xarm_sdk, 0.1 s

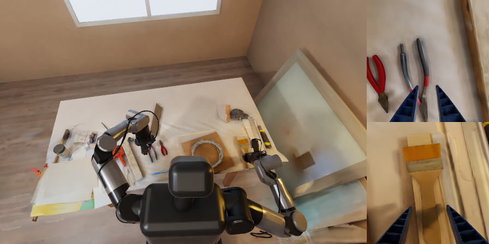R 357 -424 39, 57 -1 -82, 4 -100 4, 53. L 413 229 61, -20 -4 -98, -22 98 0, 25. Camera -154 -12 1177, 57 0 -82, -2 -100 -2
right.set_servo_cartesian([357.1, -424.0, 38.6, 177.4, -34.6, 4.1])
right.set_gripper_position(442)
left.set_servo_cartesian([413.4, 228.6, 60.7, 179.9, -11.9, -167.6])
left.set_gripper_position(214)

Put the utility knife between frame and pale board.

right.set_servo_cartesian([358.4, -424.2, 55.9, 177.1, -34.8, 4.3])
right.set_gripper_position(450)
left.set_servo_cartesian([413.6, 228.9, 60.9, 179.9, -11.9, -167.6])
left.set_gripper_position(217)
